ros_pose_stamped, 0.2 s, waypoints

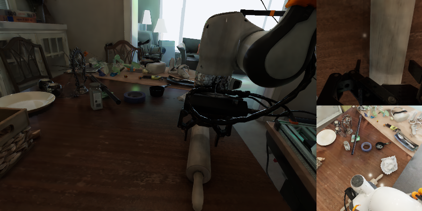R 417 77 20, 0 0 -100, 100 -1 0, 86. Camera 459 529 326, 19 -89 -41, -97 -23 6
pose: {position: {x: 0.4169, y: 0.0766, z: 0.0202}, orientation: {x: 0.711, y: 0.703, z: -0.002, w: 0.000}}
gripper: {position: 0.0859}

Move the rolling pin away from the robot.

pose: {position: {x: 0.4169, y: 0.0768, z: 0.0206}, orientation: {x: 0.711, y: 0.703, z: -0.002, w: 0.000}}
gripper: {position: 0.0822}
